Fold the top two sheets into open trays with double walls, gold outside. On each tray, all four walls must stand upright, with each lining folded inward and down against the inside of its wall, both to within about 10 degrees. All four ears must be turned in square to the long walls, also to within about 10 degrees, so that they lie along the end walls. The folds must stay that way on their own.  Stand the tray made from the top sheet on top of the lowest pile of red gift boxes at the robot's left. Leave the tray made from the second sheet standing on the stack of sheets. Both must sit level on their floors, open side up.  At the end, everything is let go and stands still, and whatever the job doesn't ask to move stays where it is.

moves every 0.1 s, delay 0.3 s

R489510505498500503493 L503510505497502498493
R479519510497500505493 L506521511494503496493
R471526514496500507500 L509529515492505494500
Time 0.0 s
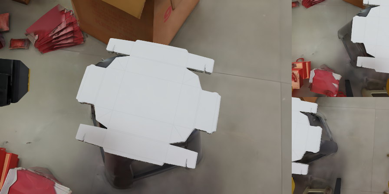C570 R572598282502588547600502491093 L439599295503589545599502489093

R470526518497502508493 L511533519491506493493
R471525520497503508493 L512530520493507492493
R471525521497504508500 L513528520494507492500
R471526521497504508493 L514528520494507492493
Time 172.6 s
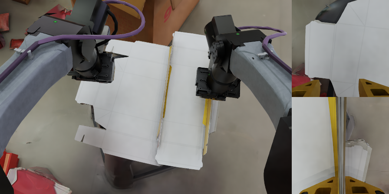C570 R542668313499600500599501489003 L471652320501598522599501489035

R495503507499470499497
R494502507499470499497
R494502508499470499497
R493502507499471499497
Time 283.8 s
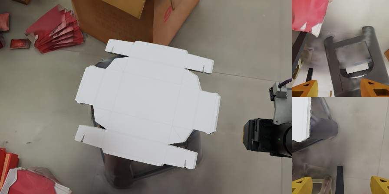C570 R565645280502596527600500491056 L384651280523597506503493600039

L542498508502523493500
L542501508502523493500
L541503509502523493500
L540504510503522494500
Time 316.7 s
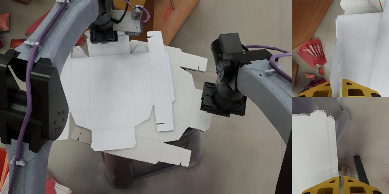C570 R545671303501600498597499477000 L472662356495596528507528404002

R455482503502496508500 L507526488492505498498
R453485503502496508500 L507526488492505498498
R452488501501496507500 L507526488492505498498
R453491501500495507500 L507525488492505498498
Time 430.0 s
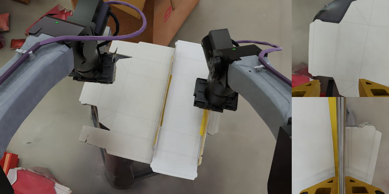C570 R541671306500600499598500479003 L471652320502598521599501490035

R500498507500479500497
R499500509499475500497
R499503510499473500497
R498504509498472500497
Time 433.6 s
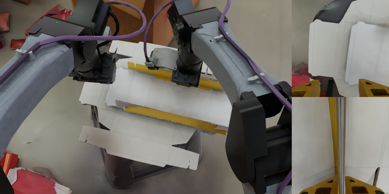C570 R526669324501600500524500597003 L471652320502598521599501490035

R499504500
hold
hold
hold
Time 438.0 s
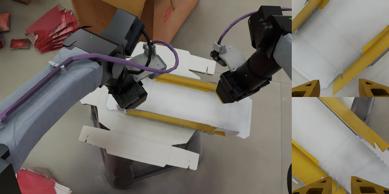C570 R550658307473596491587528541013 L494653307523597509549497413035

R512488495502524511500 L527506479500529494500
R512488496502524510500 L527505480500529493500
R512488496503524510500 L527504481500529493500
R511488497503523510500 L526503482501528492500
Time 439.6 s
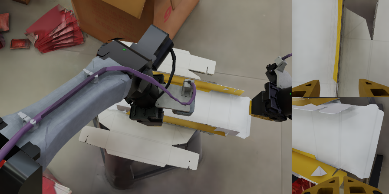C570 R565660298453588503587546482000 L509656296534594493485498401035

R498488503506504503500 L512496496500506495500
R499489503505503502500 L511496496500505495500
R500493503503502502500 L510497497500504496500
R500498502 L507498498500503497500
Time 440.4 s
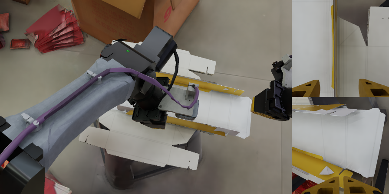C570 R565656299451587510584550481000 L511656295538592490479499402035

R500502499
R500502499
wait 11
L502505503
L504509506
L504519505
L502525503
L501519500
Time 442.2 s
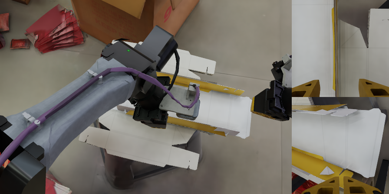C570 R565656299451587510584550481000 L512656296538592490478499402035

L498523497
L497524495
L496526494
L496522493
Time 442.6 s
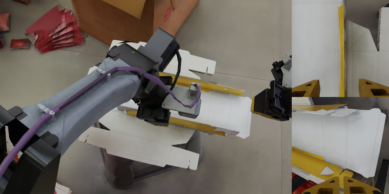C570 R565656299451587510584550481000 L514661298539592492478501402035

L496519494
L496517494
L496518493
L495519492498500502500
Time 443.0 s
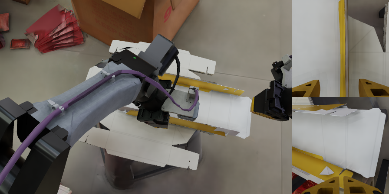C570 R565656299451587510584550481000 L514666298539592492478501402035

L495518492497500502500
L495518492498500502500
L495515492
L494512492498500502500
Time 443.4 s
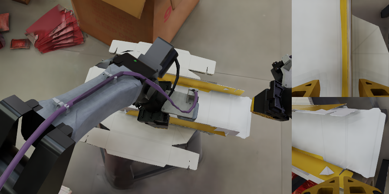C570 R565656299451587510584550481000 L514669298540592492478501402035

L495510492497500502500
L495509492497500502500
L495509492497500502500
L495508492498500502500
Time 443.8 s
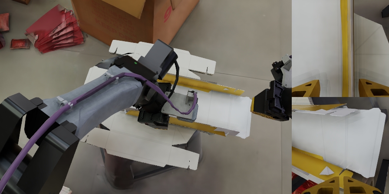C570 R565656299451587510584550481000 L514670298540591493478502402035

L495507492
L496505494
L499501498
hold
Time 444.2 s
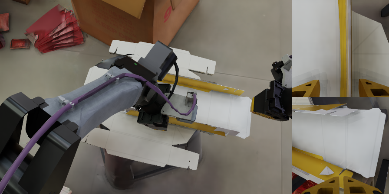C570 R565656299451587510584550481000 L513672297539592491478500402035

L500499500500500500464
L500499501500500500464
L500499501500499500485
hold
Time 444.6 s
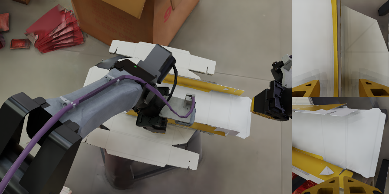C570 R565656299451587510584550481000 L513673296538592490478499402014

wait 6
R507503513501500503500
R514506526502500507500
R514504528503500507500
R514498532505500510500
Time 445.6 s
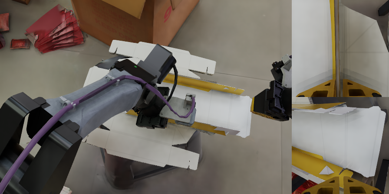C570 R565657299451586509584550480000 L513673296538592490478499402003

R512493533505499512500
R508491530505499512500
R501497526503499510500
R493500522502499508500
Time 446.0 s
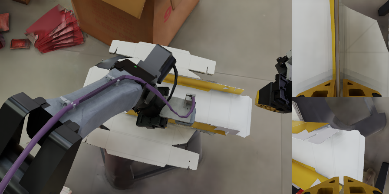C570 R572661308447584511582554480000 L513673296538592490479499402003

R491502529502499506500
R491505532502499505500
R477508527502499505500
R465509519501500505500
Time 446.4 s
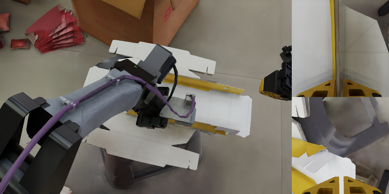C570 R576665316444582512579558480000 L513673296538592490479499402003

R465503502501500505500
R471500490502501505500
R479492478503502504500
R482479477507502502500
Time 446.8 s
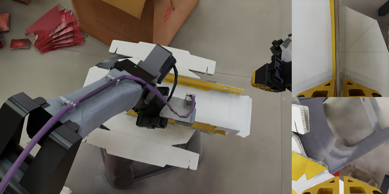C570 R569671321443581509579558481000 L513673296538592490479499402003

R478472483511502501500
R472474488511501501500
R465479497510501501500
R459482504509501502500
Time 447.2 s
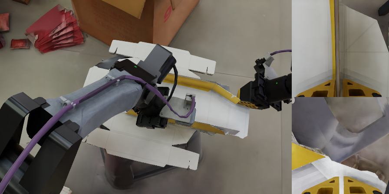C570 R562674308441581505578559477000 L513673296538592490479499402003

R461483511508501502500
R466482516508502503500
R478481517508503503500
R487481514508503504500
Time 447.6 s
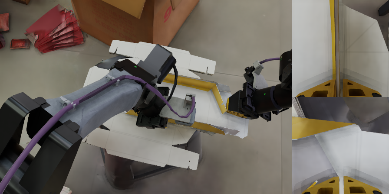C570 R552673304442581506579558479000 L513673296538592490479499402003

R507480505507502504500
R521480499507501504500
R532480492507500504500
R526480491506499503500
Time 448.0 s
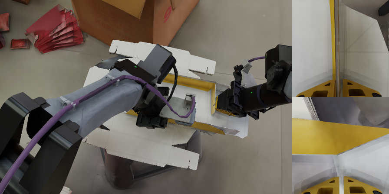C570 R548674306443582507579557479000 L513673296538592490479499402003

R522480485505498503500
R521480480505496503500
R526481474505496503500
R521482480504497503500
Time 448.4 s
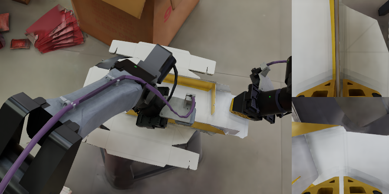C570 R559673303443581512578558476000 L513673296538592490479499402003

R511482473504497502500
R501483466504496502500
R498483457504496502500
R500483470504497501500
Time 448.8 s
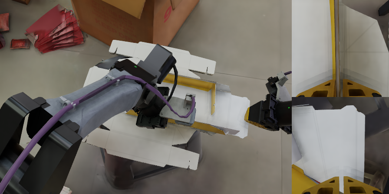C570 R568673296442580513577560477000 L513673296538592490479499402003

R495485472505497500500
R486487469504497500500
R483488467504497500500
R478489484505498499500
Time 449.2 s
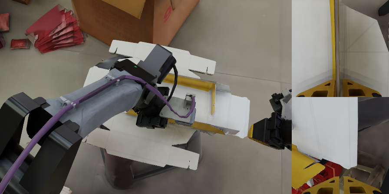C570 R567671285440579512576561478000 L513673296538592490479499402003

R474490500506498498500
R480492518506499498500
R488491531505500499500
R499491544505503500500
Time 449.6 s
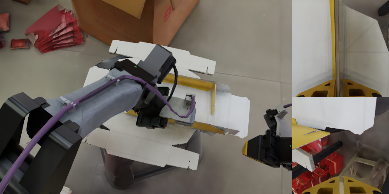C570 R559670275439579509576561479000 L513673296538592490479499402003

R502491553505503500500
R493493552505502501500
R484493546504502502500
R484492534503502502500
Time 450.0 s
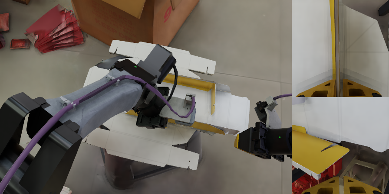C570 R558670284441580510578559481000 L513673296538592490479499402003

R482491529503502503500
R482491525504502503500
R481491523504502503500
R482491522504502503500
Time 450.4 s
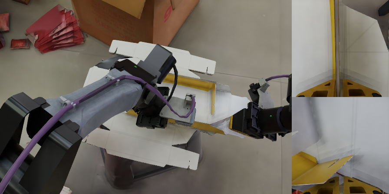C570 R554671293442581509579559481000 L513673296538592490479499402003

R484490520504502503500
R486490519505501503500
R486490517505501503500
R486490516505501503500
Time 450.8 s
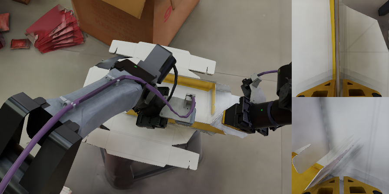C570 R550671296443581509579558480000 L513673296538592490479499402003

R485490516505501504500
R486490515505500504500
R489490513505500504500
R491490512504500504500
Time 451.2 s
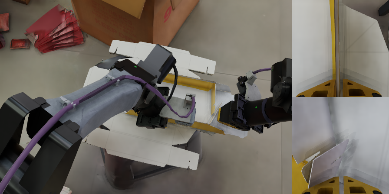C570 R547671297443581510579558479000 L513673296538592490479499402003

R492490511504500504500
R493490511504500504500
R493490511504500504500
R493490511505500504500
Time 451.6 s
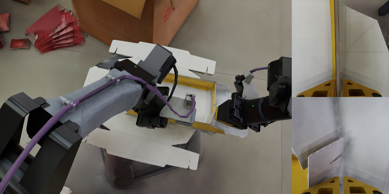C570 R546671298443581510579558479000 L513673296538592491479499402003

R493491511504500503500
R495492509504500502500
R497494506503500501500
R500497503
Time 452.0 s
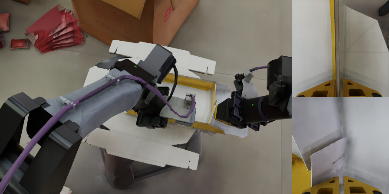C570 R545670299441580511578560480000 L513673296538592491479499402003

R501498501
hold
hold
hold
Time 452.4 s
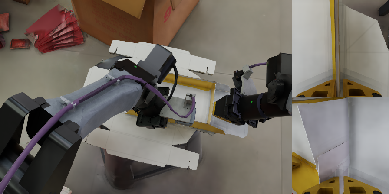C570 R544669300440579513577561481000 L513673296538592491479499402003

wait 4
R516499499
R531499498
R542499496
R543502492499498507500
R536506486498496514500
R529509482497494520500
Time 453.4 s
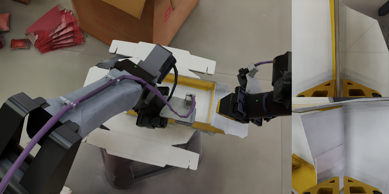C570 R552667303442579518577561482000 L513673296538592491479499402003

R525506480498494524500
R523502482500494526500
R521499483501495527500
R517510481499495521500
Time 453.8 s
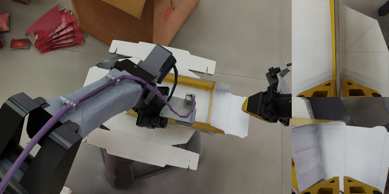C570 R567668303433571521569570484000 L513673296538592491479499402003

R513521479497496516500
R507523479496496511500
R499530482495496509500
R494535485495497507500
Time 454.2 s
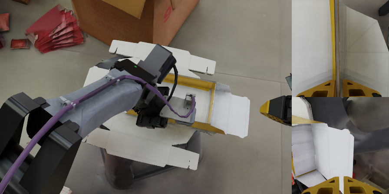C570 R577671302422559522558581489000 L513673296538592491479499402003

R487531488495498507500
R484526491496499505500
R479516493497499504500
R473512493496500505500
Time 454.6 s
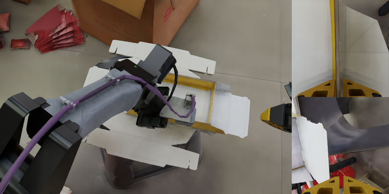C570 R579680299420556520555583489000 L513673296538592491479499402003

R468508494495500506500
R468504496495500505500
R479491496496501504500
R489480495497501503500
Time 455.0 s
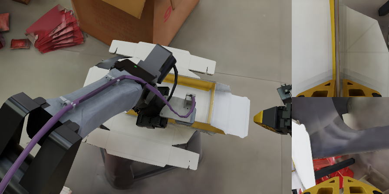C570 R574684300419555519555583490000 L513673296538592491479499402003

R494471495497502503500
R492468493496501504500
R488469490494501505500
R484469489493501506500
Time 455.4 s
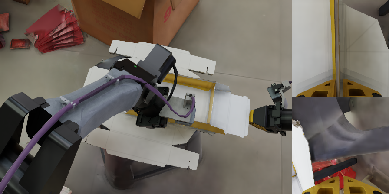C570 R571682301420556520556583492000 L512673296538592491479498402003

R475468490493501506500
R467468491492500507500
R468476490492500507500
R472486489491500508500
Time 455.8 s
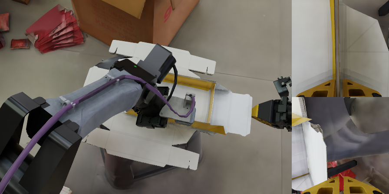C570 R571674303421557522557582493000 L512673296538592491479498402003

R480495486491500508500
R488498486492501506500
R490498487492501506500
R491498487492501506500
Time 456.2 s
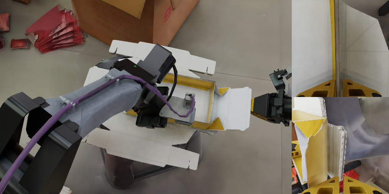C570 R565669304420556521556582493000 L512673296538592490480498402003

R492497489494501504500
R494498492496500503500
R496498495497500502500
R499497499
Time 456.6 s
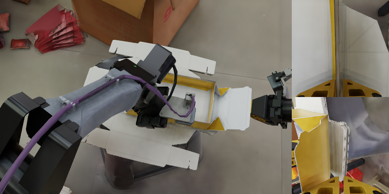C570 R564668302418554520553584489000 L513673296538592490479498402003

R500498501
R500498502
R501499502
R501499502
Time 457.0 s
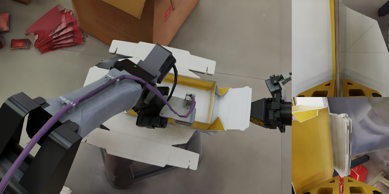C570 R562668300417553518551585486000 L513673296538592490479498402003

R501499502
R501499502
R501499502
R501499502
R501499502
R501499502
R501499502
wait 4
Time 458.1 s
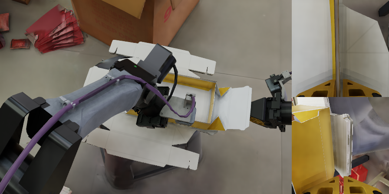C570 R562668300417553518551585486000 L513673296538592490479499402003

R495509501
R490517502
R483519504
R479521503
R480515503
R483508504
R483497505
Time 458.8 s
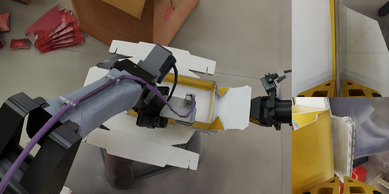C570 R558670301417554517552584488000 L513673296538592490479499402003

R481487505
R479486506
R477489506
R489488503
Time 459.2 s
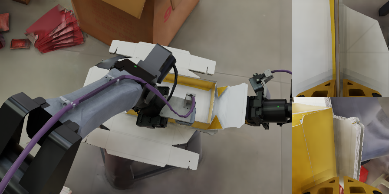C570 R552670302418554516553584487000 L513673296538592491479499402003

R500484500499503501500
R507474499
R507466498
R506467500
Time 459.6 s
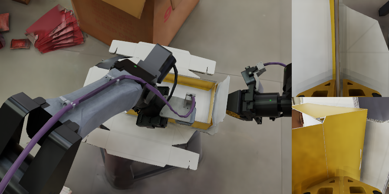C570 R547664304418554517553584489000 L513673296538592491479499402003

R505472499
R501486497498501501500
R499495497497501502500
R492500500
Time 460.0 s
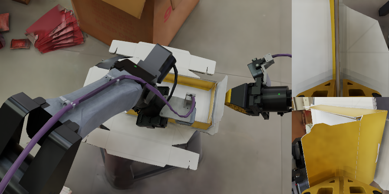C570 R547653305418554518553584490000 L513673296538592491479499402003

R485502503
R480504505
R476507506
R484508506
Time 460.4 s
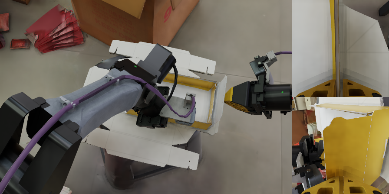C570 R546651304418554517552584487000 L513673296538592491479499402003

R489513507501503500500
R493515507501503500500
R492517506502502500500
R494514506
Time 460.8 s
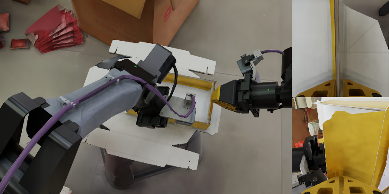C570 R539651305417554516552584487000 L513673296538592491479499402003

R495515505
R497515505
R496517504
R496518504
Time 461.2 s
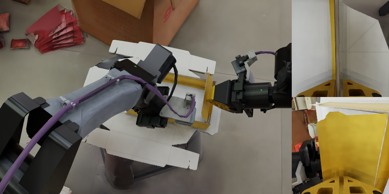C570 R537654306417554517552584487000 L513673296538592491479499402003

R496519503
R498518503
R499517502
R500516501
